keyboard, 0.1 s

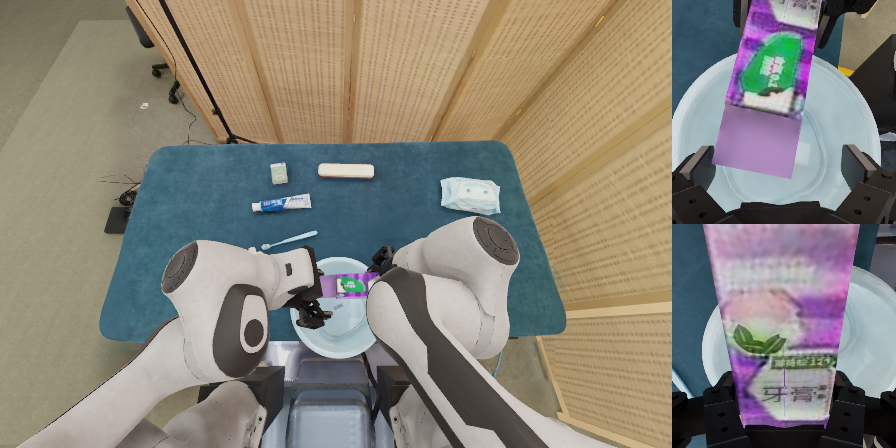R 84 610 103, -35 94 -1, 3 -1 -100, 50. L -28 601 82, 52 86 1, 22 -12 -97, 85. Camera 803, 0 92 39, 100 0 0

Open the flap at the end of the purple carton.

R> x40 L> d3 r8
